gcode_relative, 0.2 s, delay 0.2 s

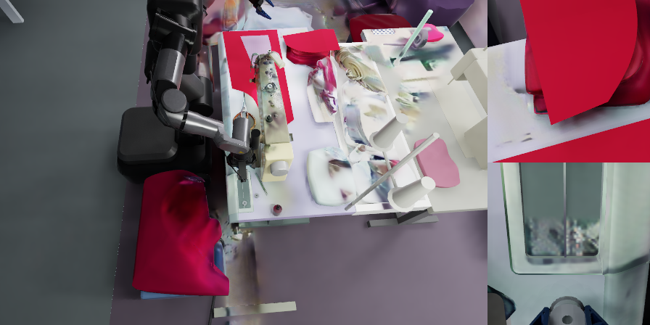R 208 -535 61, 2 3 -100, -100 -4 -2, 19. L 431 325 201, 76 -20 -62, -25 -97 -1, 101. Camera 163 -1063 1175, 5 44 -90, 100 -8 1

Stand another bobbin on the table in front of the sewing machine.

T1 G91 G1 X3.1 Y46.2 Z-11.6 A-0.4 B-0.1 C1.8 S0.0
